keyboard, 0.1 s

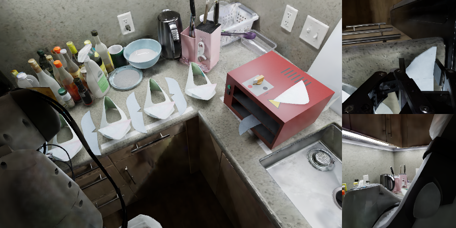R -632 839 392, -14 99 -10, -93 -16 -34, 43. Camera 862, -8 79 61, 99 10 0

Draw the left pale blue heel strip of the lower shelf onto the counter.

> z11
